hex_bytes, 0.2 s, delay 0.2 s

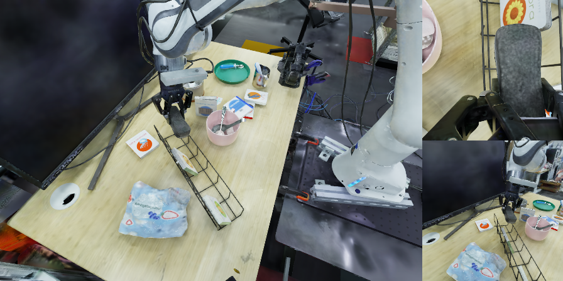R -123 557 484, 3 90 -43, -83 -22 -51, 48. Camera 684, 0 82 58, 100 0 0

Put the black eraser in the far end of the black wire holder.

7D77F2873800800800E91
